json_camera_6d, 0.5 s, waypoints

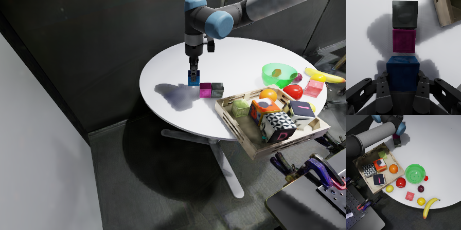R 97 -186 778, 7 69 72, -9 72 -69, 42. Camera 548, -8 -70 -71
{"arm": {"position": [0.097, -0.186, 0.778], "rotation": [0.993, 0.016, -0.115, -0.091, 0.721, -0.687], "gripper": 0.042}}

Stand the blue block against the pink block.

{"arm": {"position": [0.092, -0.181, 0.783], "rotation": [0.992, 0.017, -0.127, -0.102, 0.714, -0.693], "gripper": 0.002}}
